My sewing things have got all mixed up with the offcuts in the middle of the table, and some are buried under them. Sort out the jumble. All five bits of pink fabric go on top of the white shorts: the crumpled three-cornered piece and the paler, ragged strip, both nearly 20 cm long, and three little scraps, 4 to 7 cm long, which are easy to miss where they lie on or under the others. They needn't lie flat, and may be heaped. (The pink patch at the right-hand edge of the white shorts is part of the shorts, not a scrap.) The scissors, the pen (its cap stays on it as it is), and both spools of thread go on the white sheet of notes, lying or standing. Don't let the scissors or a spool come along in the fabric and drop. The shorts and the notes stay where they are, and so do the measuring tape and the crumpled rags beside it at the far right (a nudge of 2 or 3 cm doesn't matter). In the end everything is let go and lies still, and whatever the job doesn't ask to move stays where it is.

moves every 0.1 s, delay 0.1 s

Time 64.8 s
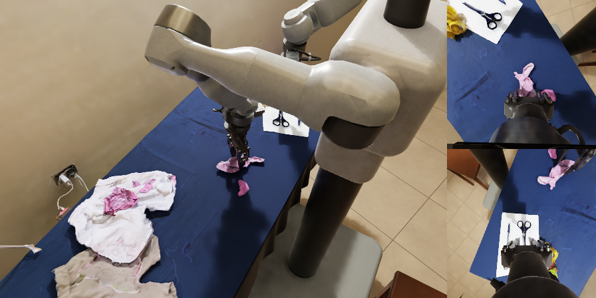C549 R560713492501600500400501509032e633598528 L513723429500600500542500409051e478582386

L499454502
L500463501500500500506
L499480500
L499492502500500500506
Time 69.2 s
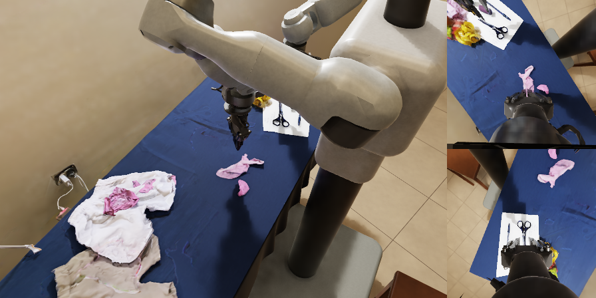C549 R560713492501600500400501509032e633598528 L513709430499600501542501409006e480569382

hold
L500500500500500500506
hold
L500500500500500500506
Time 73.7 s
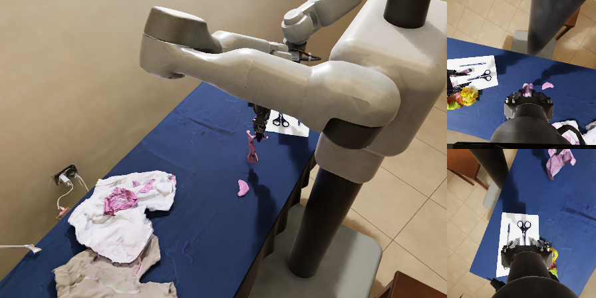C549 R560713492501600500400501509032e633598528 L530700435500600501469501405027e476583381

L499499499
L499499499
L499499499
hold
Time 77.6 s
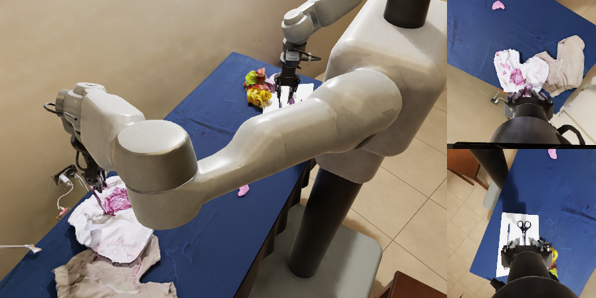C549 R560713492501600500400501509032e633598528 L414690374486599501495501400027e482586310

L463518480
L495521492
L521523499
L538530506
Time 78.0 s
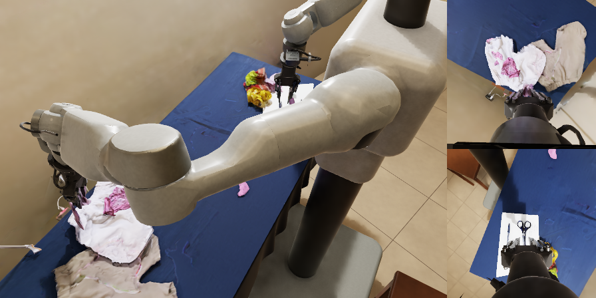C549 R560713492501600500400501509032e633598528 L409697370484599501497501400027e481590312

L540534506
L537539505
L533542505
L525537502
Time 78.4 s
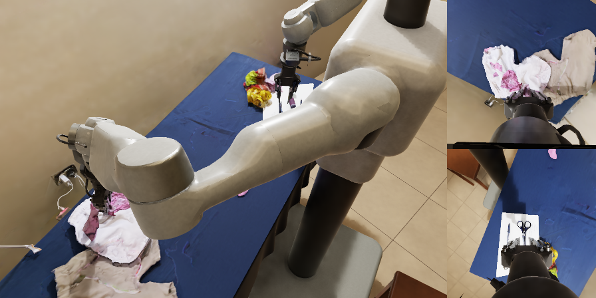C549 R560713492501600500400501509032e633598528 L422711372484599501497501400027e482593310

L519532501
L509517501
L505508500
hold
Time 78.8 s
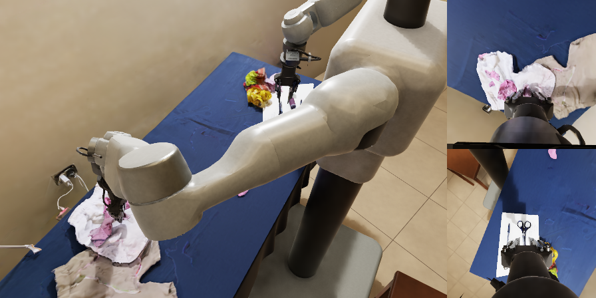C549 R560713492501600500400501509032e633598528 L426718372485599501496500400027e481596311

hold
hold
L501501501500500500524
L500501501500500500524
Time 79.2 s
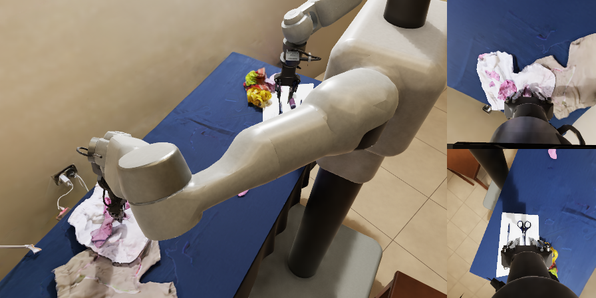C549 R560713492501600500400501509032e633598528 L426719372485599501496500400031e481596311

L500500500500500500519
L500500500500500500505e502504497
hold
hold
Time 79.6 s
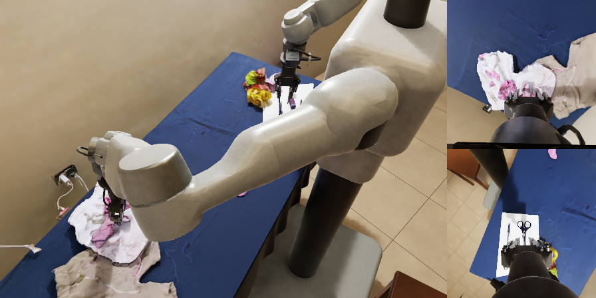C549 R560713492501600500400501509032e633598528 L426719373485599501496500400050e481596310

hold
hold
hold
hold
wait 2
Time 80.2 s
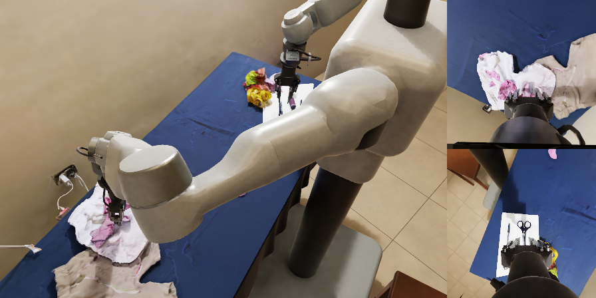C549 R560713492501600500400501509032e633598528 L426718372485599501496500400050e482596310

L501488500
L501475500
L515465510502491498500
L531463517502483497500
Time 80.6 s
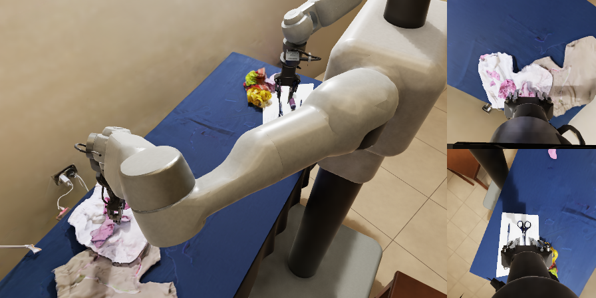C549 R560713492501600500400501509032e633598528 L429711372487599499502500400050e483595308

L547479524502479496500
L555494527502476495500
L561503525502476494500e498513503
L561503525502476494500e499516502
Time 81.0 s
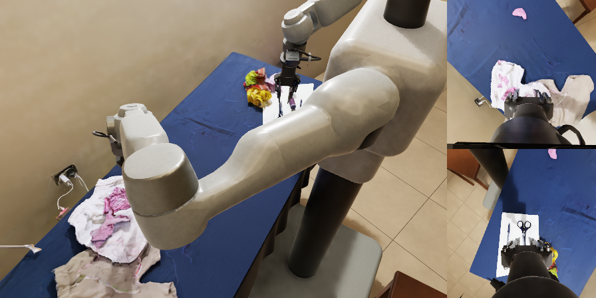C549 R560713492501600500400501509032e633598528 L449706380493600498537501407050e483595307

L561504526503475494500
L560504526504475495500
L561503525504476495500
L561503524504476495500
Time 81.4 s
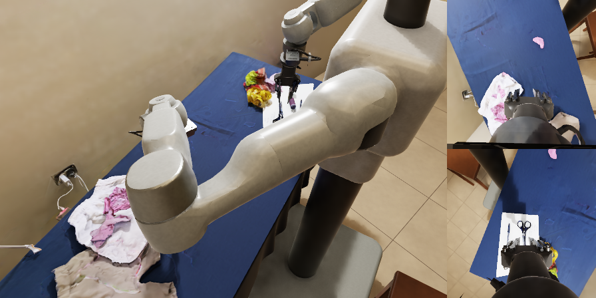C549 R560713492501600500400501509032e633598528 L473708389501600502570501428050e481596311

L559503523505475497500e476414561
L534501512502486499500
L531500503499480502500e483414568
L540505503499473501500e489444561
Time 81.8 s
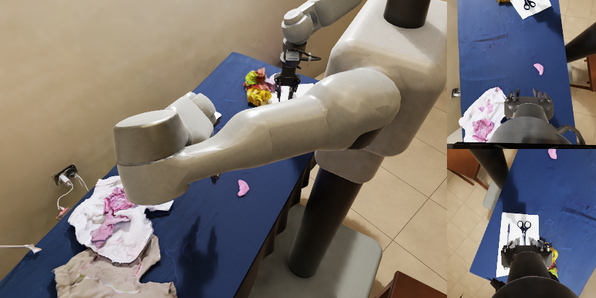C549 R560713492501600500400501509032e633598528 L491709399506599510585501447050e476585323

L556509511502470500500e490484546
L558514511502471499500e490515531
L558518510502474498500e489534524
L546516508502486498500
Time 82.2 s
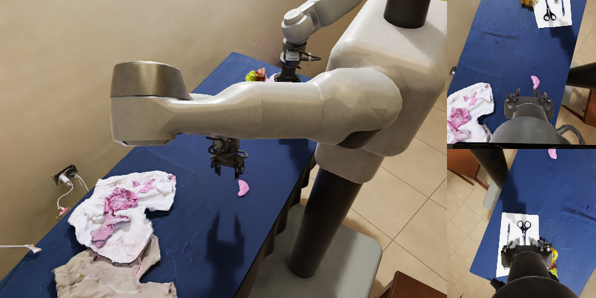C549 R560713492501600500400501509032e633598528 L511714404501599516599502484050e473581337

L532511508501495499500
L515505504e497502521
L506502502e499494514
L498500499
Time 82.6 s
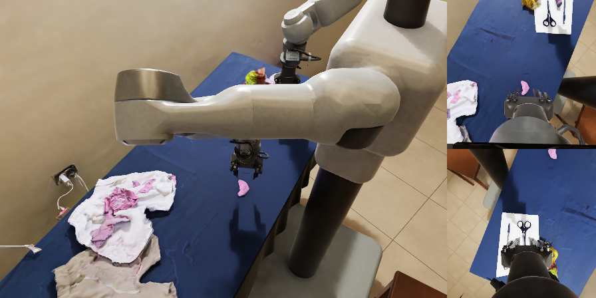C549 R560713492501600500400501509032e633598528 L519716406501598517599501488050e471587344

hold
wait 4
L500515500
L500531500500502500500
L502536497e498515527
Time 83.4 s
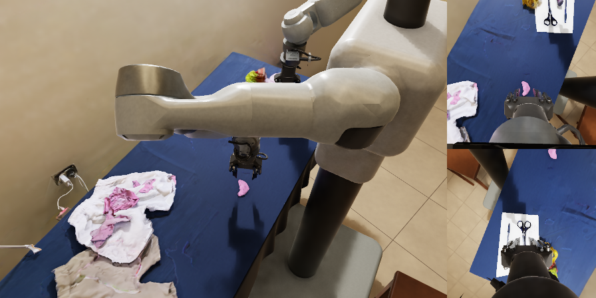C549 R560713492501600500400501509032e633598528 L519722407501598518599501487050e471588348

L501531497e499510528
L500521497
L500515497
L501507500
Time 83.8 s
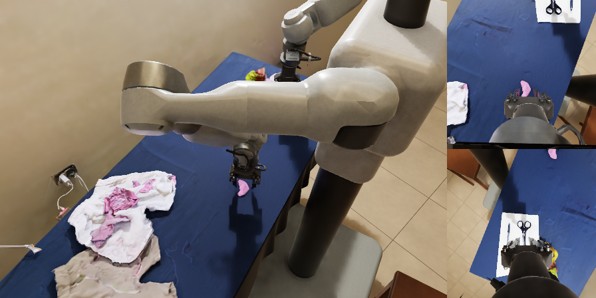C549 R560713492501600500400501509032e633598528 L519731406501599517599501486050e470592355

L501503500e500498508
L501502500500500500460e500497507
L501502499500500500460
L498502499500500501461
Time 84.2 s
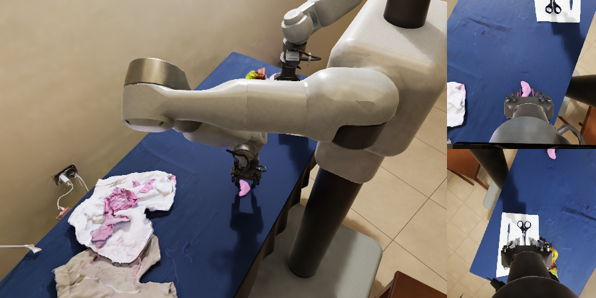C549 R560713492501600500400501509032e633598528 L520731407502598517599500486035e470592357

L498502498500500501466
L498502498500500501467
L498502498500500500467
L498494498
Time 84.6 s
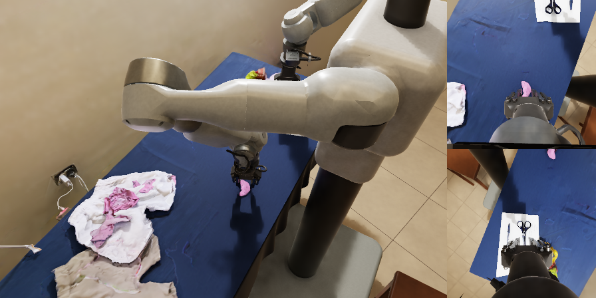C549 R560713492501600500400501509032e633598528 L519731407502598518599500486034e471591356

L498486498
L500475500e502474500
L501468501e503468500
L500470501
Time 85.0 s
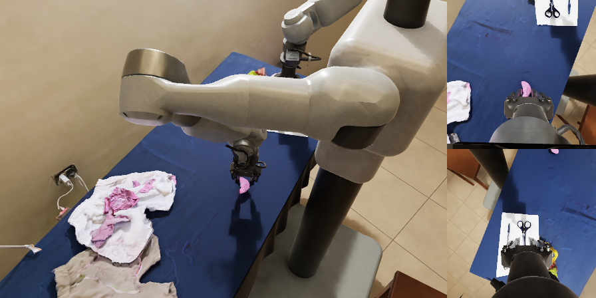C549 R560713492501600500400501509032e633598528 L519723406502598517599501486034e471585355

L501475499
L502486500e503485502
L502495501e502492506
hold
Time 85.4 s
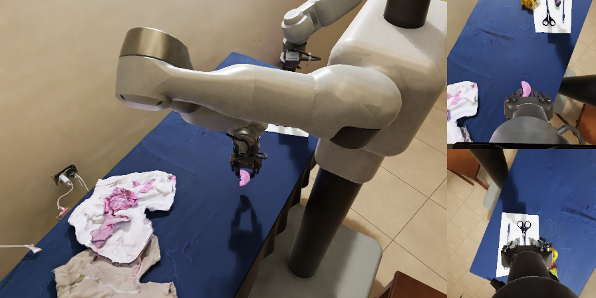C549 R560713492501600500400501509032e633598528 L519717407502598517599501486034e472577354

hold
hold
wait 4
L489498499
L478496497
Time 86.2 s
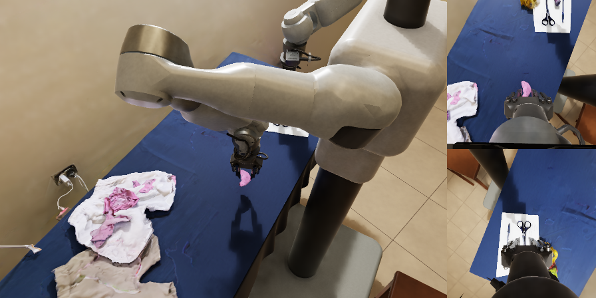C549 R560713492501600500400501509032e633598528 L519716406503598517599500485034e473575354

L457495495e506476487
L446495493e508473487
L435495492
L434496491
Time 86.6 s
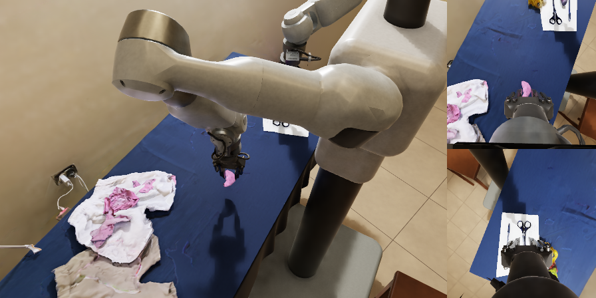C549 R560713492501600500400501509032e633598528 L501714404504598517599499485034e475568349

L433498491
L433499491
L433500491
L433500491
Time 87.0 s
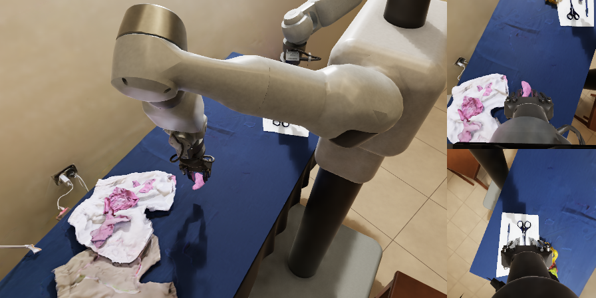C549 R560713492501600500400501509032e633598528 L477714400504598517599499485034e476564344

L434503491
L437506491
L452514491
L464518493
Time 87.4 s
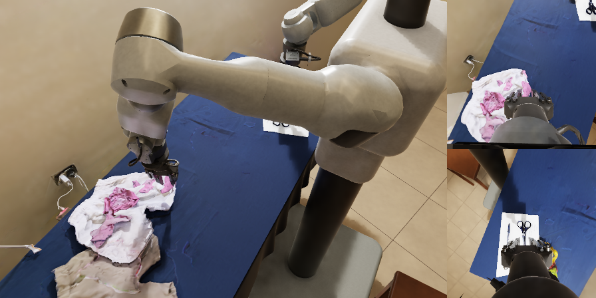C549 R560713492501600500400501509032e633598528 L454716398502598518599500486034e475567345

L480518495e494520501
L488515498e496516499
L496508500
L499503500
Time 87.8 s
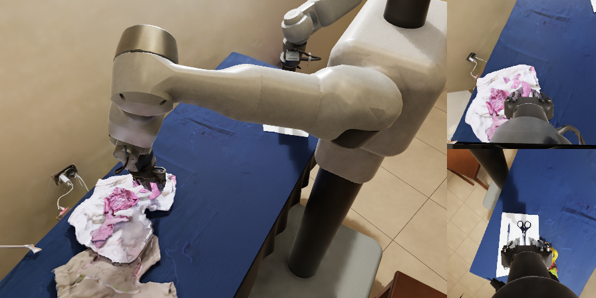C549 R560713492501600500400501509032e633598528 L449721396502599517599500486034e473572346

hold
hold
hold
L500501500500500500516
L500501500500500500516
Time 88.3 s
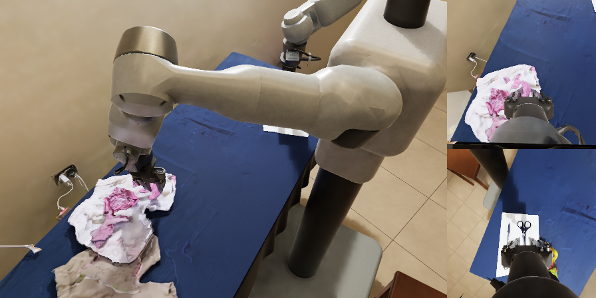C549 R560713492501600500400501509032e633598528 L449721397502598517599501486035e473573346

L500500500500500500514
L500500500500500500505
hold
hold
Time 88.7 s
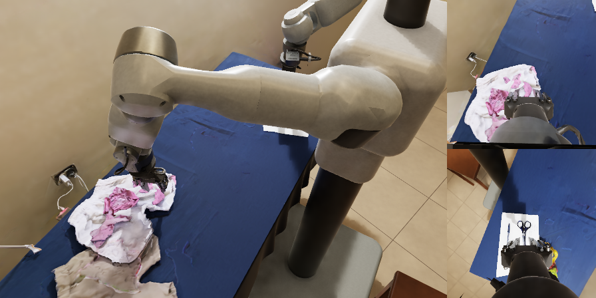C549 R560713492501600500400501509032e633598528 L449722397502598517599501486049e473572346

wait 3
L500490500
L500479500
L498465500
L499458499
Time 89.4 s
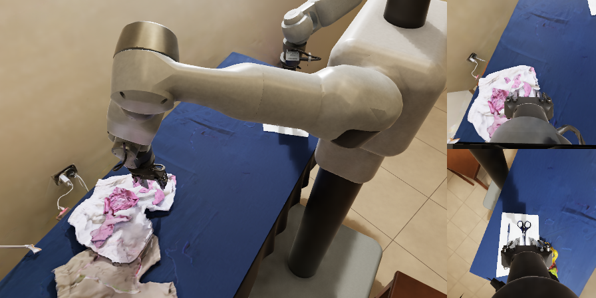C549 R560713492501600500400501509032e633598528 L449714397502598517599500486049e475568343

L499461500e511477480
L500466500e510482482
L501481501
L500492502
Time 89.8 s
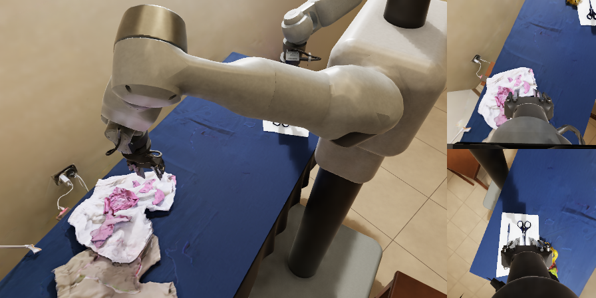C549 R560713492501600500400501509032e633598528 L448701397502598518599501486049e478561338

hold
hold
hold
hold
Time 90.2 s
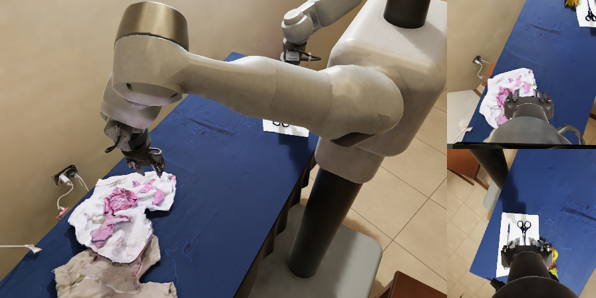C549 R560713492501600500400501509032e633598528 L449702397502598517599501486049e479560338

hold
hold
hold
hold
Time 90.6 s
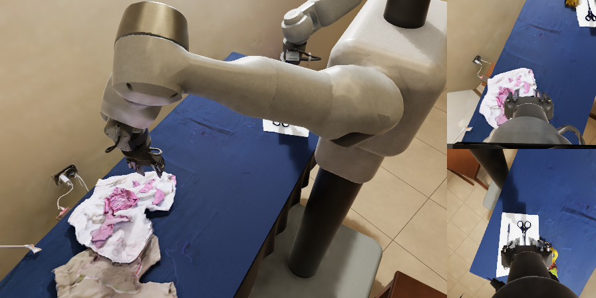C549 R560713492501600500400501509032e633598528 L449701397502598517599501486049e479560338

hold
hold
hold
hold
